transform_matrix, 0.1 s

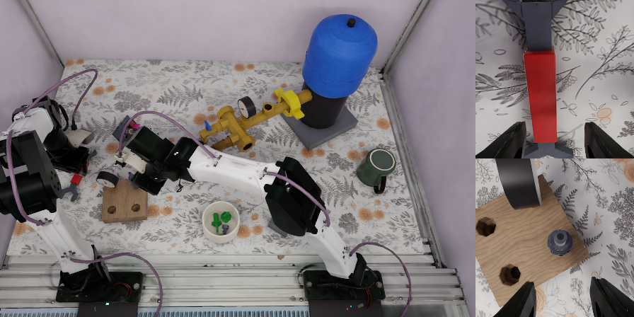R 255 212 115, 21 53 -82, 93 -37 0, 36. L 312 417 43, -4 -3 -100, -26 -96 4, 41. Camera -161 4 956, 49 -4 -87, -1 -100 4
right matrix: 0.308 0.928 0.210 0.255 0.764 -0.373 0.526 0.212 0.567 -0.002 -0.824 0.115; gripper: 0.036
left matrix: 0.965 -0.260 -0.037 0.312 -0.261 -0.965 -0.030 0.417 -0.028 0.039 -0.999 0.043; gripper: 0.041

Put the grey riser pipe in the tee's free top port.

right matrix: 0.308 0.928 0.210 0.255 0.763 -0.373 0.528 0.212 0.568 -0.002 -0.823 0.115
left matrix: 0.965 -0.262 0.022 0.322 -0.261 -0.965 -0.014 0.420 0.024 0.008 -1.000 0.061; gripper: 0.042
